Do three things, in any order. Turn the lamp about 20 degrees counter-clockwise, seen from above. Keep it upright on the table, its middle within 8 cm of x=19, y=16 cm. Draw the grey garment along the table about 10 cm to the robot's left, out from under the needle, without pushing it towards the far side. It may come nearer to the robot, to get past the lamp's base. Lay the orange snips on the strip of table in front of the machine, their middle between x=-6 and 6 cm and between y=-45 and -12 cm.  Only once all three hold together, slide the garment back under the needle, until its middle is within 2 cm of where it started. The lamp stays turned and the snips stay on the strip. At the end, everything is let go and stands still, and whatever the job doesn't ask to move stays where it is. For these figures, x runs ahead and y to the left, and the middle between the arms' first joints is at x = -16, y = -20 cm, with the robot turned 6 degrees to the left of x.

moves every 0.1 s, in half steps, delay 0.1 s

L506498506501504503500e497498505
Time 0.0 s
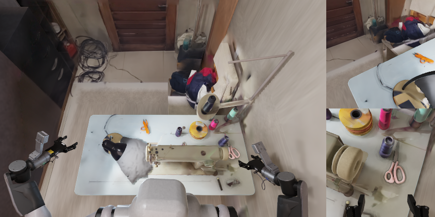C562 R609751306482583553593497536070e611723196 L371749333541557571586501449071e382733216

L527492521505514508500e489490517
L553484543507526516500e482480533
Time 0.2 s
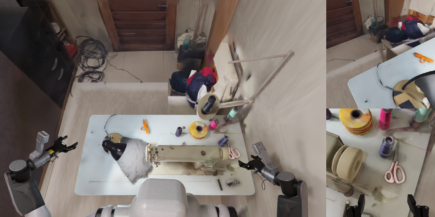C562 R609751306482583553593497536070e611723196 L372749333542557571585502447071e382732217

L576480557510538525500e474468550
L596474562513550532500e470454564
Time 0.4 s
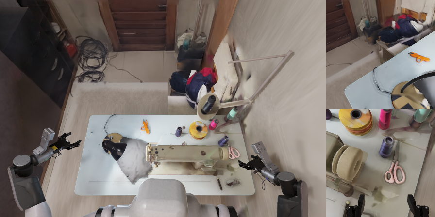C562 R609751306482583553593497536070e611723196 L378748338546558568578509439071e380730221

L608474558514558537500e470440571
L610476547514564542500e473424573
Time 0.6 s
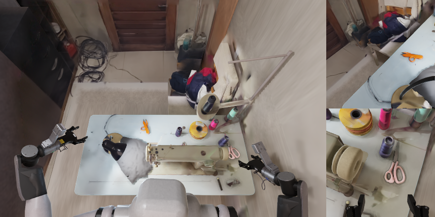C562 R609751306482583553593497536070e611723196 L388745344551560561564522426071e377725227

L600484532514566546500e479410572
L585488515511564550500e487400563
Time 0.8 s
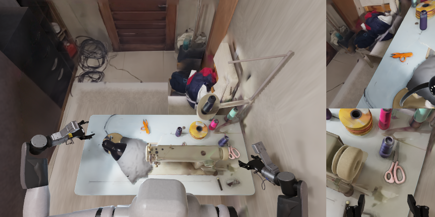C562 R609751306482583553593497536070e611723196 L400743348555565552540534415071e374717234

L562494499509562550500e497392554
L538502484504558550500e506390544
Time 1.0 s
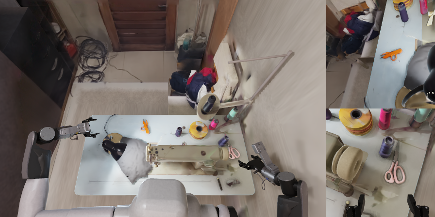C562 R609751306482583553593497536070e611723196 L408742349554572543513543411071e373707240

L508502472502552550500e515384528
L481490467501544548500e522388514
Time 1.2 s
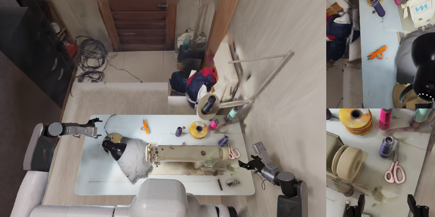C562 R609751306482583553593497536070e611723196 L411743347549581533486544411071e374696244

L467488463498536541500e528400504
L456488461497528536500e529414495
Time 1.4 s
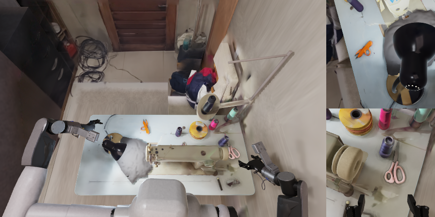C562 R609751306482583553593497536070e611723196 L409742343540588526466540415071e376685245

L454486464495520530500e527432491
L460486470496514521500e522450490
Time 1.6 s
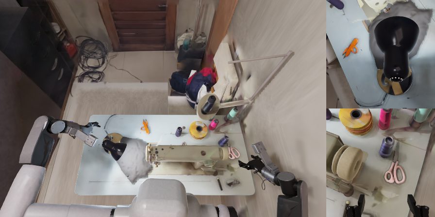C562 R609751306482583553593497536070e611723196 L405741339532592521453535419071e379678245

L474490481499508513500e514470492
L487494494499502506500e507486497
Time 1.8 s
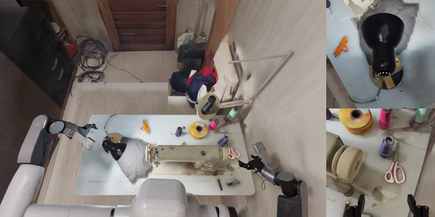C562 R609751306482583553593497536070e611723196 L402740336527595519448530420071e381673244

L498498499
hold
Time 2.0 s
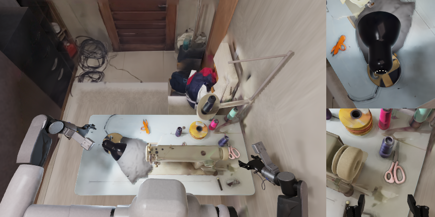C562 R609751306482583553593497536070e611723196 L401740336525595518447529421071e381672244

hold
hold
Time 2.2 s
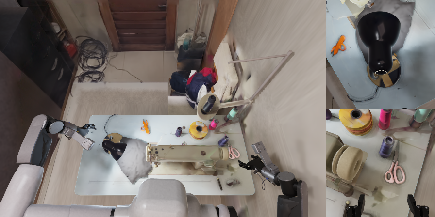C562 R609751306482583553593497536070e611723196 L401740336525595518447529421071e381672244

L508506498e498502496
L533524488e496504491
L567546476499500497500e495508485
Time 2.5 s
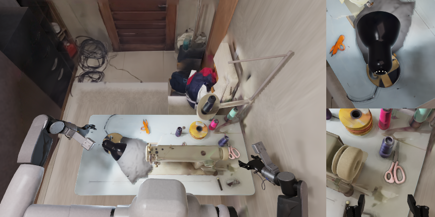C562 R609751306482583553593497536070e611723196 L402741336524595518447529420071e381672244

L586560464e493510481
L589560459e493512481
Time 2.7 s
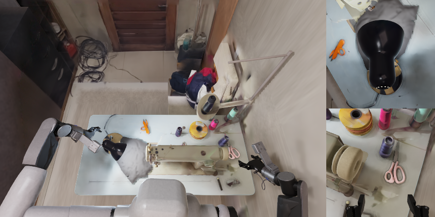C562 R609751306482583553593497536070e611723196 L409746333525595518448529420071e381673242

L579548460500502500500e493510484
L556530471e496508488
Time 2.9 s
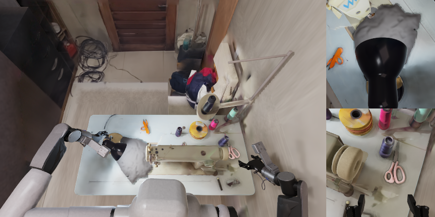C562 R609751306482583553593497536070e611723196 L418752329525595518448529420071e380674241

L525512487e497504493
L507502497
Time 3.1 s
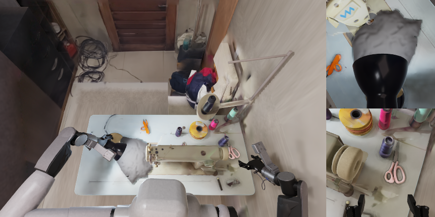C562 R609751306482583553593497536070e611723196 L422755327525595518447529420071e380674240

hold
hold
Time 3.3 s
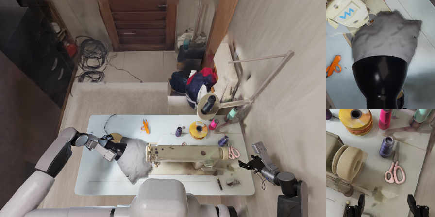C562 R609751306482583553593497536070e611723196 L422755327525595518447529420071e380675240

hold
L502500501503500499460
L502500501503500499460
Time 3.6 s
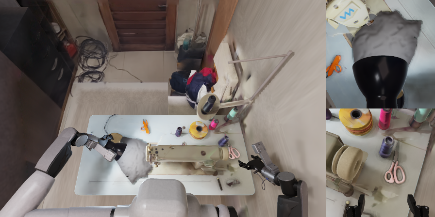C562 R609751306482583553593497536070e611723196 L422755327525595518447529420065e380675240

L501500498500500500460
L500500500500500500460
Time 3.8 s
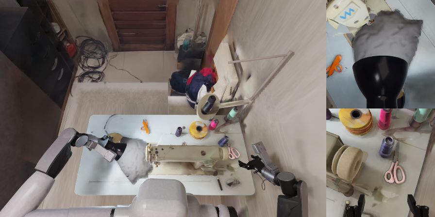C562 R609751306482583553593497536070e611723196 L422755327525595519447529420051e380675240

L500500500500500500460
L500500500500500500460
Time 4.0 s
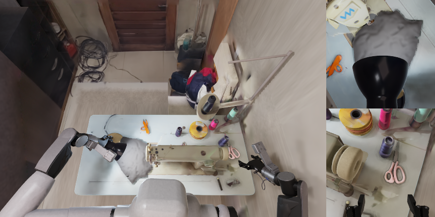C562 R609751306482583553593497536070e611723196 L423755327525595519447529420051e380675240

L503498502500494500490
L506498501500488500490
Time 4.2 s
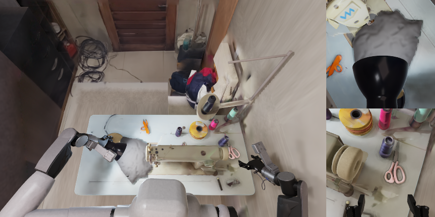C562 R609751306482583553593497536070e611723196 L423755327525595519448529420051e380675240

L510496504500482500490e489524495
L510496506500478500490e486530496
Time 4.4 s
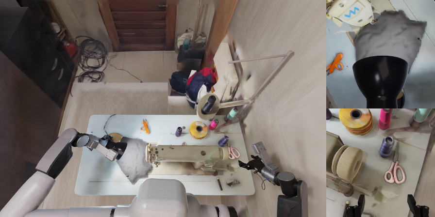C562 R609751306482583553593497536070e611723196 L423755327524595520452529417051e380675239

L515496510501478498490
L516496508501480498490
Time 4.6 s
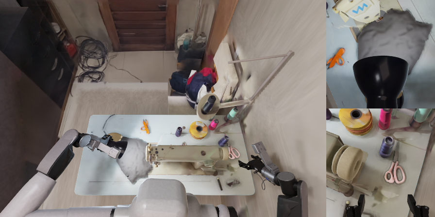C562 R609751306482583553593497536070e611723196 L424755328522595521460529413051e379678239

L515496507503486499490
L512496507502486501490e493516503
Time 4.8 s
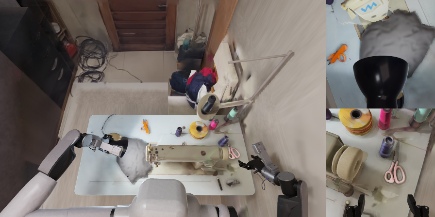C562 R609751306482583553593497536070e611723196 L425755328520595523466528410051e379678240

L511496509502482501490e491520506
L511496509503488499490
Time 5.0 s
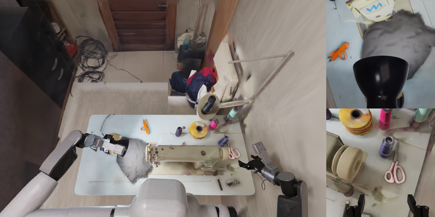C562 R609751306482583553593497536070e611723196 L426755328518595524472528408051e378679240

L508498510503490499490
L505500510503486499490
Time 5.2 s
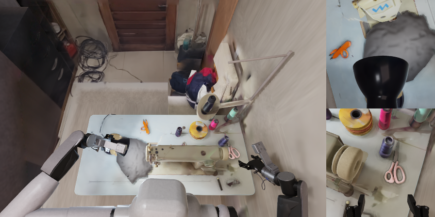C562 R609751306482583553593497536070e611723196 L427755329518595525476528407051e378680241

L503500507502492501490
Le497508501
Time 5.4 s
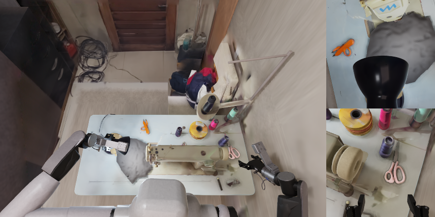C562 R609751306482583553593497536070e611723196 L427755330517595526480529406051e378680241

Le496510500
hold
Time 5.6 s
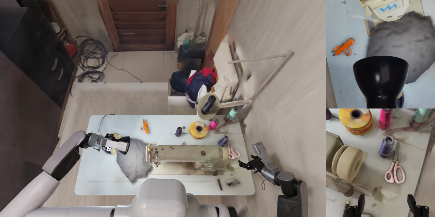C562 R609751306482583553593497536070e611723196 L427755330516595526480529406051e378680241

hold
hold
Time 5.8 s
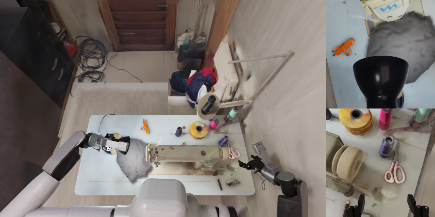C562 R609751306482583553593497536070e611723196 L427755330516595526480529406051e378680241

L499498502501500498520
L499498502501500498521
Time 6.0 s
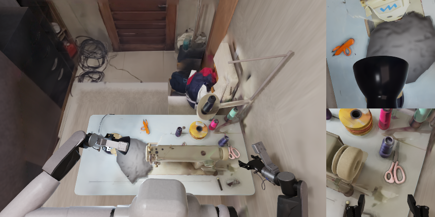C562 R609751306482583553593497536070e611723196 L427755330516595526480529406052e378681241

L499500502500500500517
hold
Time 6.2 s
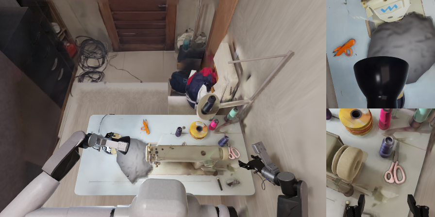C562 R609751306482583553593497536070e611723196 L428754330517595526480529407068e377681241

hold
hold
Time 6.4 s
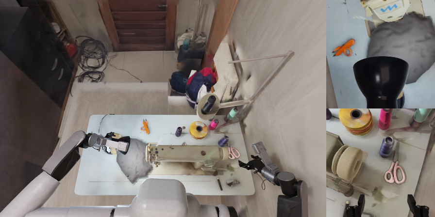C562 R609751306482583553593497536070e611723196 L428755330517595526480529407070e377681241

hold
L470504503503492495500
L441508508506486490500
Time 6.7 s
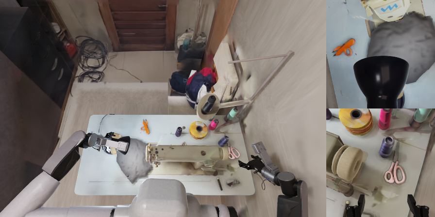C562 R609751306482583553593497536070e611723196 L426755330516595527481530406070e377682240

L443508509506486487500
L451518503510480485500
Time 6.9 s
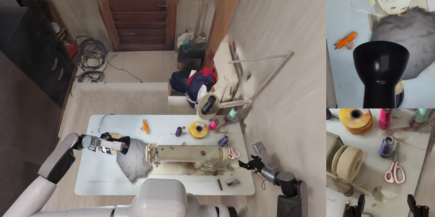C562 R609751306482583553593497536070e611723196 L420756331519594529486532406070e376685236

L457534494512472481500
L468548480510470480500
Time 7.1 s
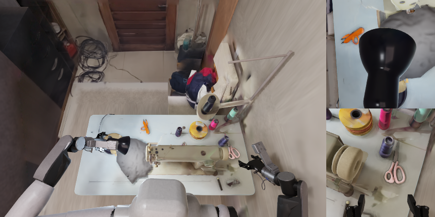C562 R609751306482583553593497536070e611723196 L416758332522591535496537407070e377683232

L481552474510470480500
L492534479505482489500e505504470
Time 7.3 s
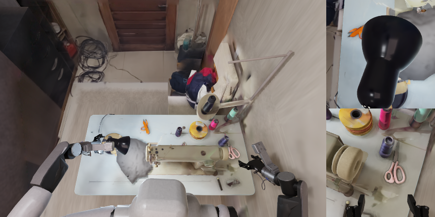C562 R609751306482583553593497536070e611723196 L413763331525587542509541409070e379680227

L494530480502486489500e501512475
L500526488508484486500
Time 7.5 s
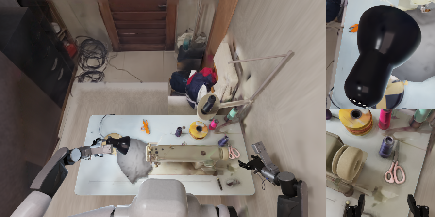C562 R609751306482583553593497536070e611723196 L412766329525586545517542411070e379680224

L497532482506484487500
L498522485503490492500
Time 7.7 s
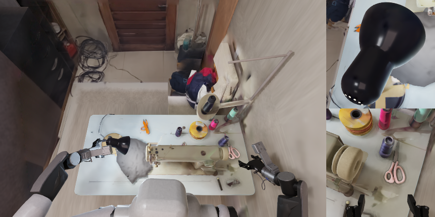C562 R609751306482583553593497536070e611723196 L411769328526583549524544413070e380680222

L497518489503492492500e499512487
L500516493503492492500e499514487
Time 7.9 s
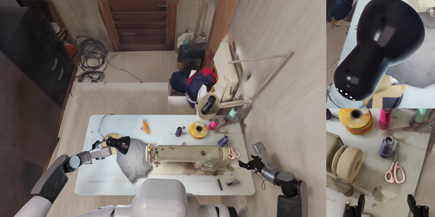C562 R609751306482583553593497536070e611723196 L411771326527582551528544415070e380680221

L503514495503492492500
L503512495503494495500
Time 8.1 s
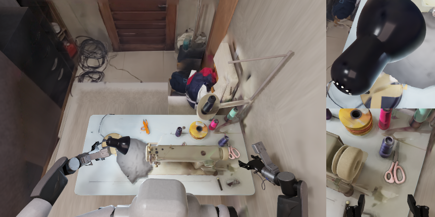C562 R609751306482583553593497536070e611723196 L410773326527581553532544416070e380681220

L501512494503494495500
L500512493501494494500
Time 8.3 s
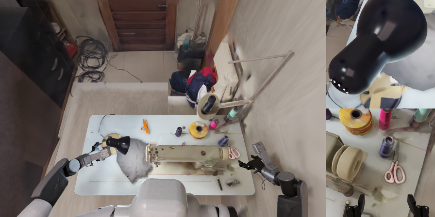C562 R609751306482583553593497536070e611723196 L410774326527579555535545418070e380681220

L501512494501494494500e499512490
L500508496e499512490
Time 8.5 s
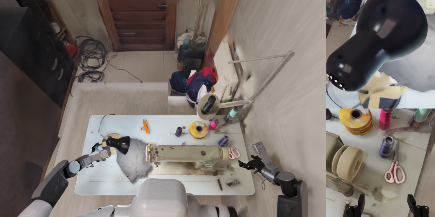C562 R609751306482583553593497536070e611723196 L410775325527578556538545419070e380681219

L506502499
L504500500
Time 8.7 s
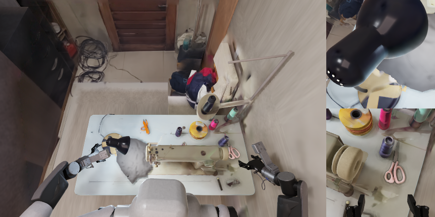C562 R609751306482583553593497536070e611723196 L410776325527578556539544419070e380682218

L504500500
L504500500
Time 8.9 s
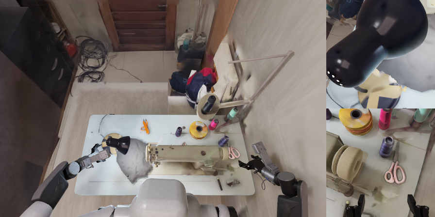C562 R609751306482583553593497536070e611723196 L410776325527578556539544419070e380682218

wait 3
L529518492496500491500e495506511
L596558470486502473500e482522541
L670600436471502451500e471544569
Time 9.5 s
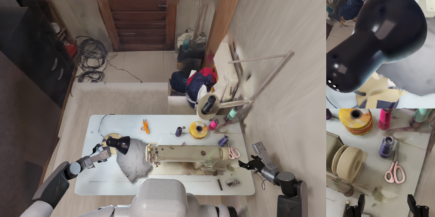C562 R609751306482583553593497536070e611723196 L414778324531577555541541419070e379684221

L707610403462500441500e469564580
L690590392461496445500e477568568
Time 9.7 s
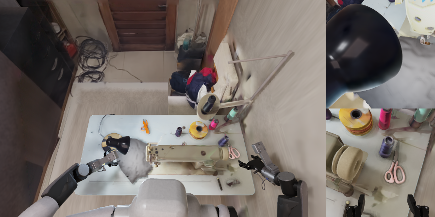C562 R609751306482583553593497536070e611723196 L433788318546575548548525416070e376688227

L628554415471496463500e488552542
L554524458485500486500e495524516
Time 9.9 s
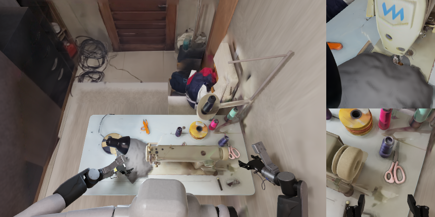C562 R609751306482583553593497536070e611723196 L450795308558571540552506415070e374694233

L512506489
hold
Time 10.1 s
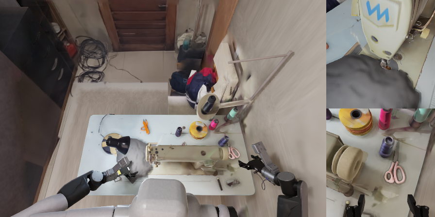C562 R609751306482583553593497536070e611723196 L454797305560571537552500415070e374697235

hold
hold
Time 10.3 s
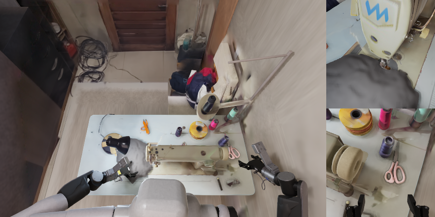C562 R609751306482583553593497536070e611723196 L454797305560571537552500414070e374697235

hold
L498506499500500500486
L498512499500500500486
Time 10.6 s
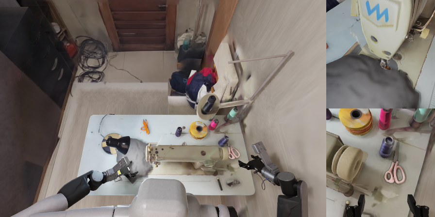C562 R609751306482583553593497536070e611723196 L454797305560571537552500414068e374697235

L498518499500498500474
L498518499500498500482
